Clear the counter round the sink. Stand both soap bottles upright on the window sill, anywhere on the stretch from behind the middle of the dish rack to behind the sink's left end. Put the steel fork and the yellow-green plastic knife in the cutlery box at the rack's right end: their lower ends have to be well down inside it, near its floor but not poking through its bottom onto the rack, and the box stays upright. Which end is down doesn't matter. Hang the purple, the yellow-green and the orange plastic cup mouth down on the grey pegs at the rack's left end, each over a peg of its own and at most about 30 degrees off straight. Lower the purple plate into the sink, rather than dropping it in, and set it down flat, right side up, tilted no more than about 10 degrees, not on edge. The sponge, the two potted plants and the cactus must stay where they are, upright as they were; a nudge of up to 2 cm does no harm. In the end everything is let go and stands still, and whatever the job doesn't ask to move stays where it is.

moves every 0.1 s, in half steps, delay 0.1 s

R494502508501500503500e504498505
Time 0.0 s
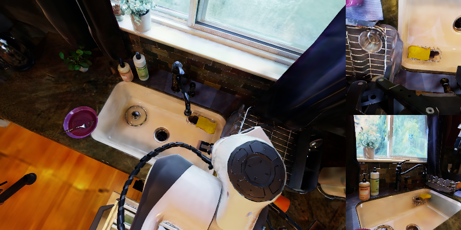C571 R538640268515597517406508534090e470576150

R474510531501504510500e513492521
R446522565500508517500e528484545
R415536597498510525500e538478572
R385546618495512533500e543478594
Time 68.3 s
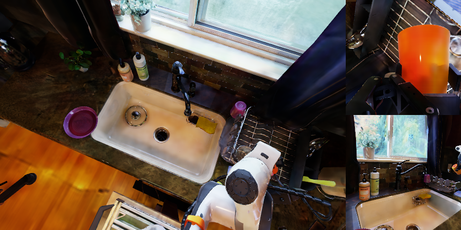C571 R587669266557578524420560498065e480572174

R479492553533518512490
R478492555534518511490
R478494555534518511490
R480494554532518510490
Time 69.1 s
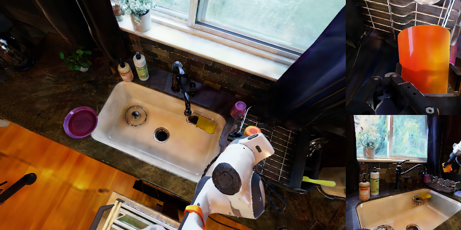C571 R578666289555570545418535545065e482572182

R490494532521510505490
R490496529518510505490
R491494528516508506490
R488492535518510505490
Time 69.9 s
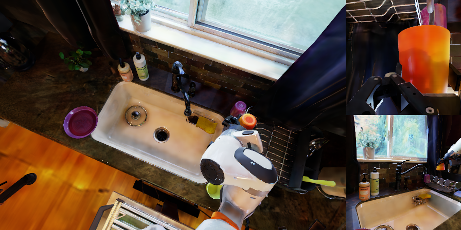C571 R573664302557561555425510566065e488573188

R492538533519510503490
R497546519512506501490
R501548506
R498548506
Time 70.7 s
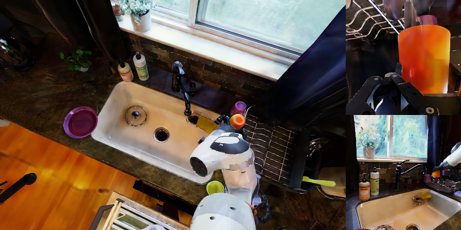C571 R572683307559556558430500571065e499576195

R502528504
R502520504
R501518503
R501522503
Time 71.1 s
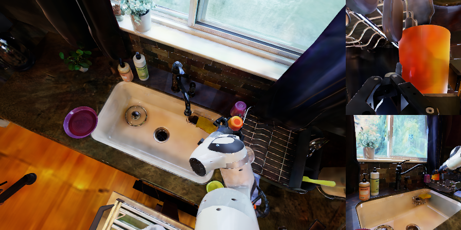C571 R572690307559556558430500571065e503578197

R501512503
R501506503
R501506503
R502512501
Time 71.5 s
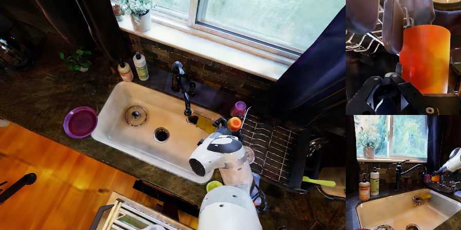C571 R572693307559556558430500571065e505579198

R502514501
R501512503
R501508503
R501502503
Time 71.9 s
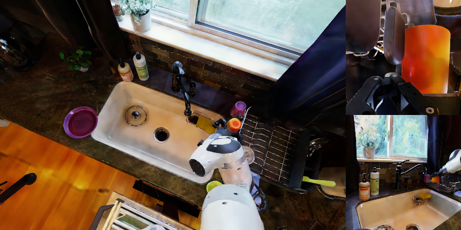C571 R573696307559556558430500571065e506580198

hold
R499496502
R499496502
R499496502
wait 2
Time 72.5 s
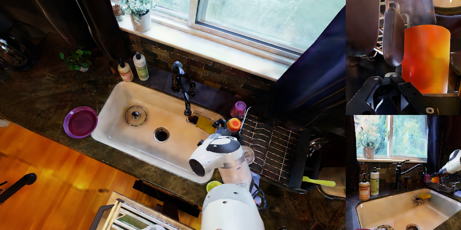C571 R573696307559556558430500571065e507580199

hold
R500500500500500500518
R499502502500500500518
R500504500500500500518
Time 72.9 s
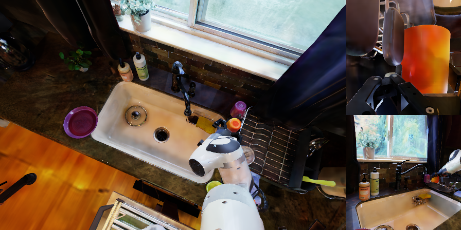C571 R573696307559555558430500571068e507580198

R500504500500500500511
R486486486
R472466474
R462446463
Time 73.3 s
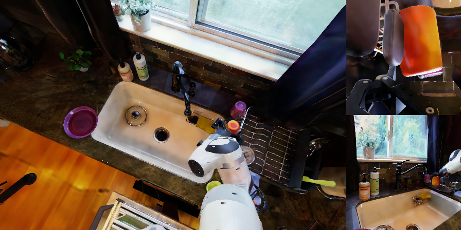C571 R571694306559555558430500571083e504579197

R464444464
R476432474499500502507
R487414484499500502507
R496408492499500502507
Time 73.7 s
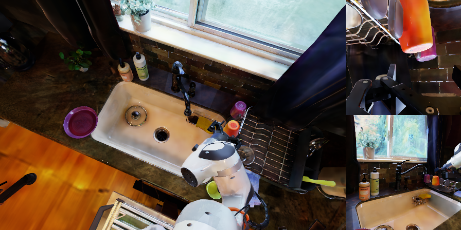C571 R565681300559555559430500571085e489574191

R499422494
R501464498
R502490501
R502506501
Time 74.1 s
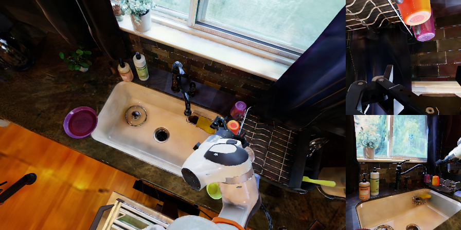C571 R564667299559555558430500571090e480573187

hold
hold
hold
hold
hold
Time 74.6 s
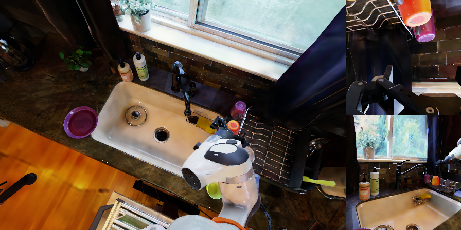C571 R565668299559556558430500571090e481573187

hold
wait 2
R495498489489496498500
R491496482478492497500
R488494475473494497500
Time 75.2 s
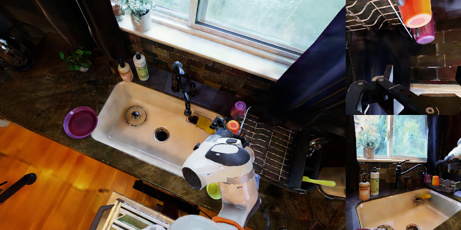C571 R564668299558558557428504569090e480573187

R490494479479494495500
R487502484483496496500
R490500486487496498500
R497498486488498499500
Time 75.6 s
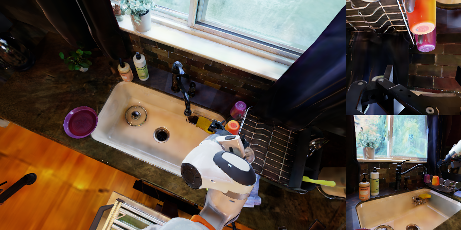C571 R562667295557564551425516564090e472573188

R496496485485496497500e493496464
R492500483481494497500
R486500474472492495500
R484496467465490495500
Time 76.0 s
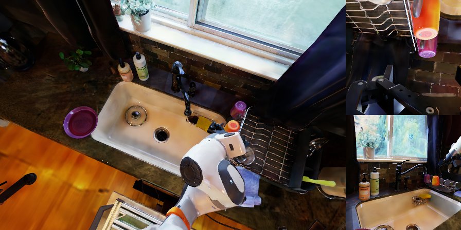C571 R561666292557569545423526558090e469573182

R481490463463490494500
R479492464463488494500
R483494464463488494500
R485494466465490495500
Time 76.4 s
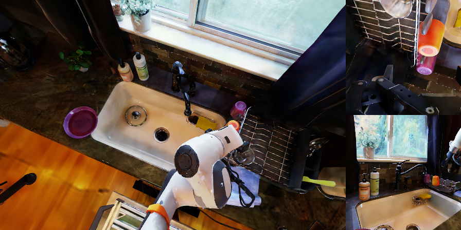C571 R558665286557576531420543542090e468572173

R482490469463490494500
R484494467463488494500
R484498467463488494500
R484502467464488493500
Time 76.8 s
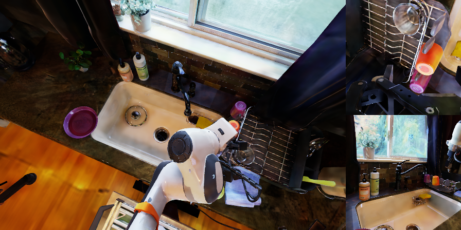C571 R554664279558580515419555521090e467573169

R483502464464490493500
R484506467464490493500
R486508467464488493500
R485514468462488491500
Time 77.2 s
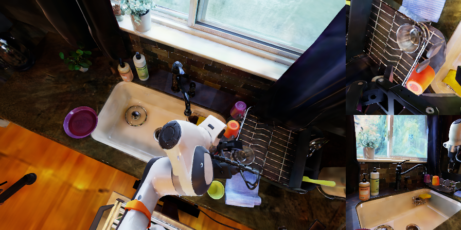C571 R551665272561579499421561497090e467573169

R485518468462490491500
R486520471462490491500
R487522472464488493500
R487526469464488493500
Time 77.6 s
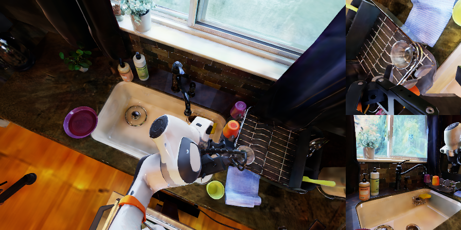C571 R548670266566573483426561473090e468573172

R485530468465488491500
R485534468463488490500
R487538469463488490500
R489540471464488493500
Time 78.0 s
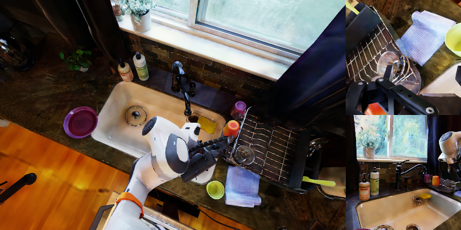C571 R544677259572564471432554450090e470572178

R489542471464488493500
R489542471465488491500
R486544471463488490500
R487544472465488491500
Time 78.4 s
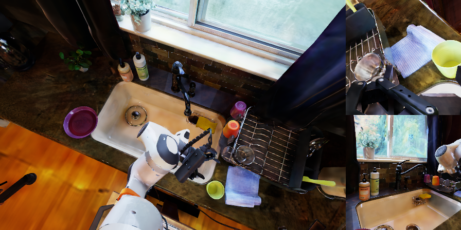C571 R541687253577551462440540431090e476573188

R489544473465488491500
R489544473466486489500
R488540475466488489500
R493524486481492492500
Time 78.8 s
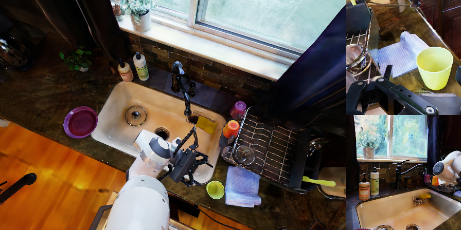C571 R538696246583536458448522417090e484576200

R497518491484494494500
R496516488482492495500
R493522486481492492500
R496518492487494494500
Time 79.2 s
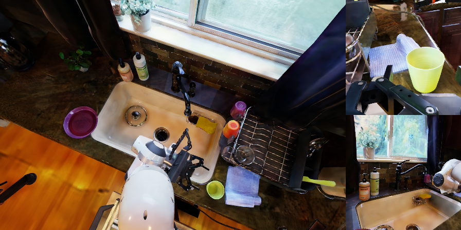C571 R537702243586528457453511412090e489580209

R498508496491496496500
R499508494491496496500
R499508494491496496500
R501510496492496497500e498512521
